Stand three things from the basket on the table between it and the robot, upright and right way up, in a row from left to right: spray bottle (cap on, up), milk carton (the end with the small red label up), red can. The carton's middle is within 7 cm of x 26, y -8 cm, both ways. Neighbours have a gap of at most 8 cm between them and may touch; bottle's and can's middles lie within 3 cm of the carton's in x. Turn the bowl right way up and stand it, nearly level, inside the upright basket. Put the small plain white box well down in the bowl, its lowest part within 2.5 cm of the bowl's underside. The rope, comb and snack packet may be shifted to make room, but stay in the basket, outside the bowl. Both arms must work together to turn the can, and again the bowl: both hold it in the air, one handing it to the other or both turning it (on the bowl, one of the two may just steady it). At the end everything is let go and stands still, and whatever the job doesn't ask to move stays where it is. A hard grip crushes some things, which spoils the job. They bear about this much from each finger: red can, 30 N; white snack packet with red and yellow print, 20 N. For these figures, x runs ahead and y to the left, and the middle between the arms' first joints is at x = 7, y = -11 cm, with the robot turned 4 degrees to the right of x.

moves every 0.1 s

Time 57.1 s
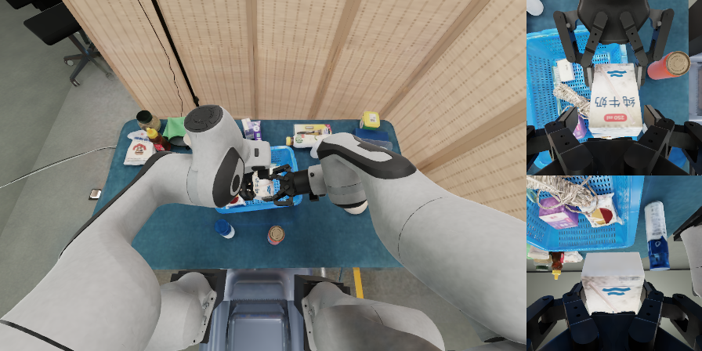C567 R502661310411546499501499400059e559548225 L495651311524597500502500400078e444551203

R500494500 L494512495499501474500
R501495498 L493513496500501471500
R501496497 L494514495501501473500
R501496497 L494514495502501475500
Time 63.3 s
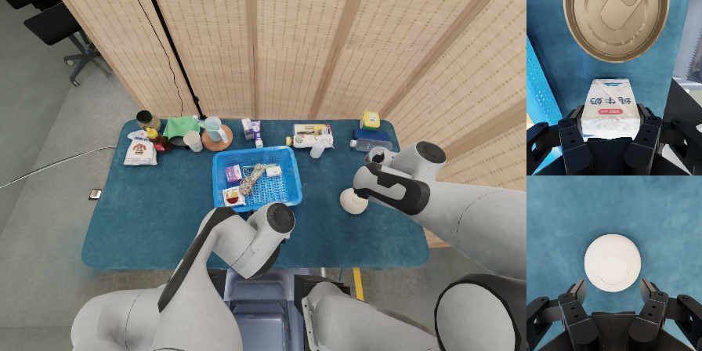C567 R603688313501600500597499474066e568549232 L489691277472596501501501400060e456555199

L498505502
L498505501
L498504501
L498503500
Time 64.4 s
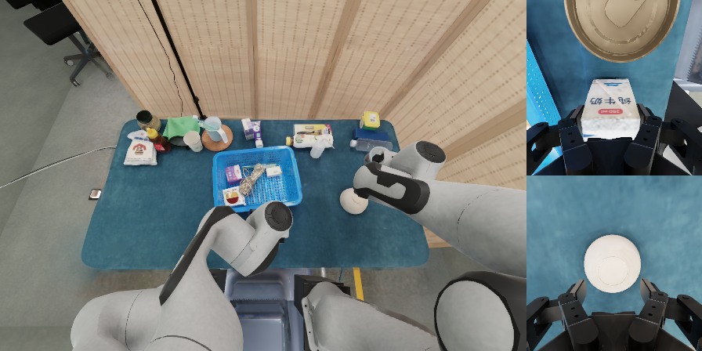C567 R603689314501600500597499474066e569550233 L488692277473596500501500400060e457554202

R500530500 L504509500
R500540500 L505513499499500499490
R500540499 L505512499
R499536499 L505510498
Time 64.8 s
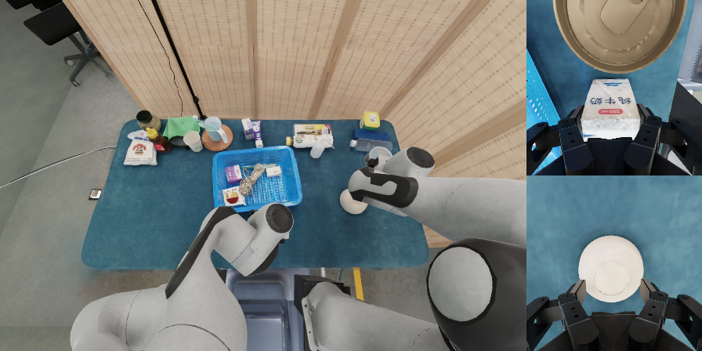C567 R604698314502600499597498475066e571552240 L489695277473596501499500400060e459554204

R498525500 L504506498499497499490
R498515501 L504504498
R498507503 L504503498500497499520
R498502504 L503503498500497499520
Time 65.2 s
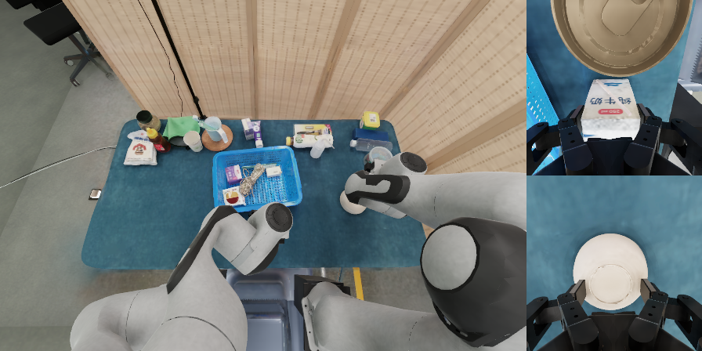C567 R604703313502600499597498475066e572554245 L489696277473596500498500400063e459553206

R498501503 L503503498500497499520
R498501502 L503502497500497500514
R498500502501501501488 L502502497499498500506
R498499502501500501488 L501501498
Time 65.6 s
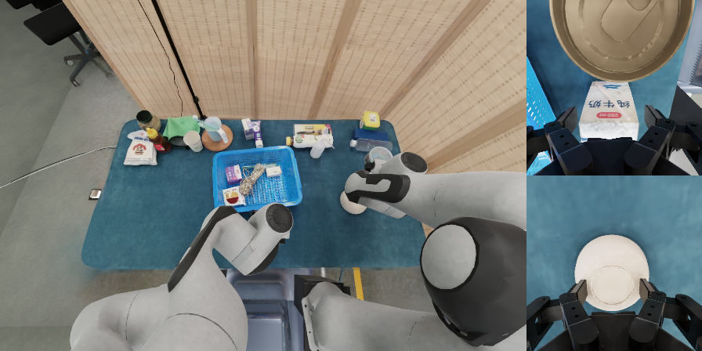C567 R604702314501600500597499474059e572554246 L490696277474597500500500400080e459553207

R498500501501500501491
R497502496e500500500
R497504495499500501460
R497502496499500501460 Le502502495
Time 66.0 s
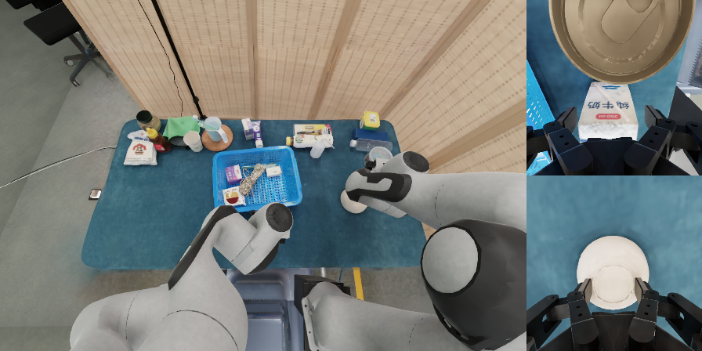C567 R604701315501600501597499474050e572553245 L490696277474597499501499400080e459553207

R497503495499500501460 Le502502495
R496503492498500501460
R497502492498500501460
R497502493498500501460
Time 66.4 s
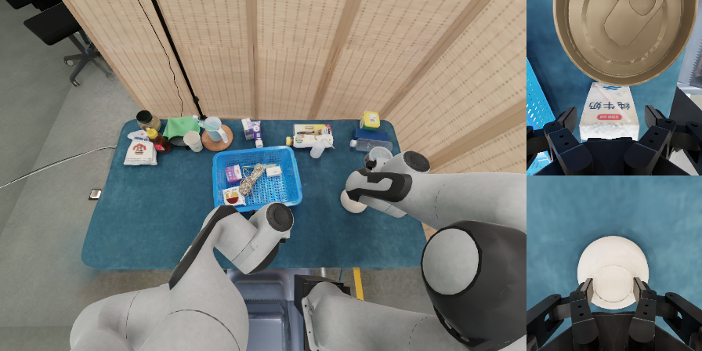C567 R604701315501600501597499474048e572553245 L490696277474597499501500400080e459553207

R497502493
R497502493
R497502493
R497502493 L498499500
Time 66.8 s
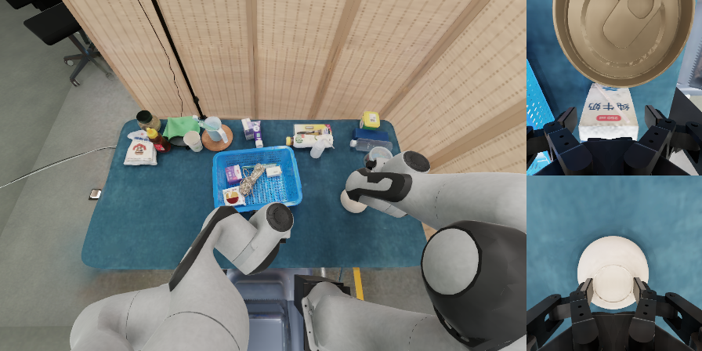C567 R604701315501600501597499474048e572553245 L491696277474597499501500400080e459553207

R497502493 L498499500
R497502493 L498499500
R497502493
R497502493
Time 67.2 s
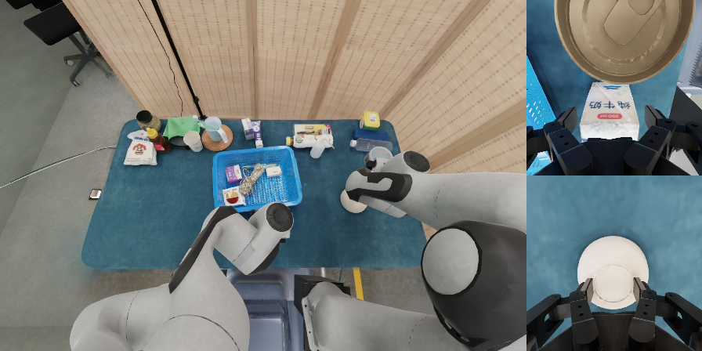C567 R604701315501600501597499474048e572553245 L490696277474597500501500400080e460554206

R497502493
R497502493
R497502493
R497502493
R497496493 L501493500
R497490493 L501486500
